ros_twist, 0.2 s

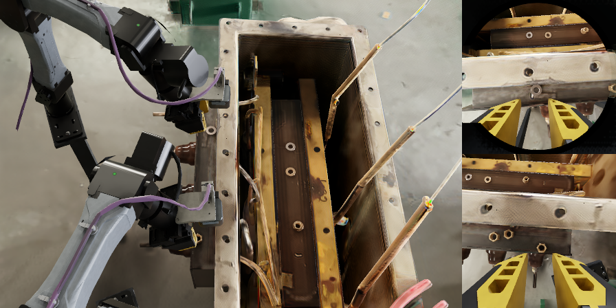R 187 -202 862, 44 -14 -88, -31 -95 0, 31. L 295 26 862, 42 -20 -89, -44 -90 0, 37. Camera 127 -543 1702, 19 47 -86, 93 -38 0

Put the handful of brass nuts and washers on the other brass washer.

right_twist: {linear: {x: 0.000, y: 0.000, z: 0.000}, angular: {x: 0.00, y: 0.00, z: 0.00}}
right_gripper: {position: 0.031}
left_twist: {linear: {x: 0.002, y: 0.000, z: 0.011}, angular: {x: -0.03, y: -0.04, z: 0.01}}
left_gripper: {position: 0.038}
